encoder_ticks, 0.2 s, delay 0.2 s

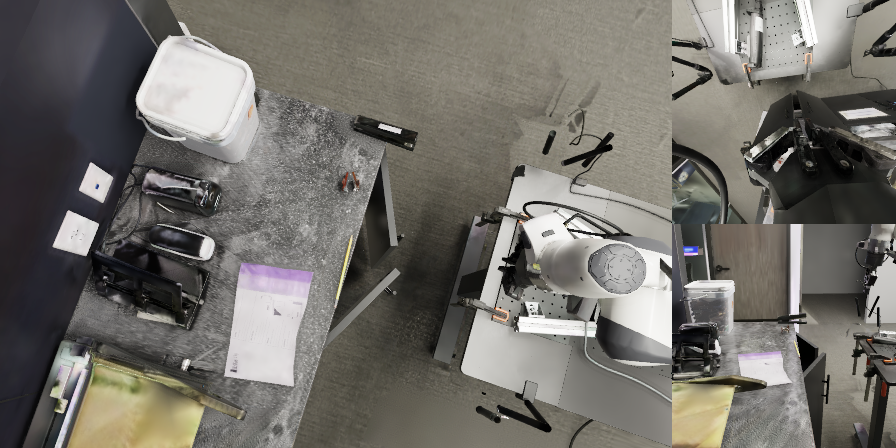R joints 1 -33 13 -152 2 126 15, 385 77 244, 11 -7 -99, 8 99 -6, 12. Camera 676 287 1235, 6 -17 -98, -94 -35 0
2060,1669,2191,319,2068,3481,2217,12

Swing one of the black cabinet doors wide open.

2034,1817,2191,387,2035,3562,2210,0
